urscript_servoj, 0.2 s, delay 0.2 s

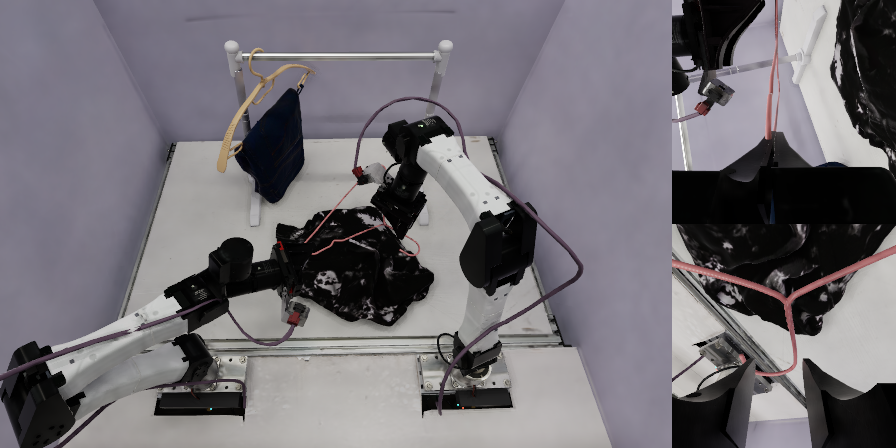R joints 20 108 105 -89 -14 -30, 281 -171 209, -13 22 -97, 81 -54 -24, 40. L joints -48 49 29 2 20 100, 208 43 248, 36 -88 -31, -13 28 -95, 4. Camera -164 -16 933, 54 0 -84, -1 -100 -1
servoj([0.3492, 1.8892, 1.8407, -1.5463, -0.2419, -0.5207]) # right
rq_move(146) # right
servoj([-0.8332, 0.8587, 0.5060, 0.0373, 0.3492, 1.7391]) # left
rq_move(245) # left

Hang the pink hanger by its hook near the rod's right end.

servoj([0.2561, 1.8256, 1.8769, -1.5899, -0.3253, -0.4996]) # right
rq_move(145) # right
servoj([-0.8299, 0.8616, 0.5126, 0.0605, 0.3934, 1.7498]) # left
rq_move(255) # left
